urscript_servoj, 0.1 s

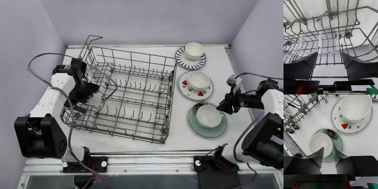R joints -34 81 57 -64 -51 -75, 248 -339 127, 44 63 -64, 71 -68 -18, 36. L joints -2 85 71 -73 -4 109, 277 343 141, 5 6 -100, -94 35 -3, 88. Camera -111 44 856, 50 0 -87, -1 -100 0
servoj([-0.5968, 1.4158, 0.9952, -1.1230, -0.8848, -1.3128]) # right
rq_move(151) # right
servoj([-0.0273, 1.4904, 1.2431, -1.2749, -0.0662, 1.8963]) # left
rq_move(2) # left

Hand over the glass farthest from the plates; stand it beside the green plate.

servoj([-0.0365, 1.5075, 1.1496, -1.1732, -0.0725, 1.8870]) # left
rq_move(0) # left
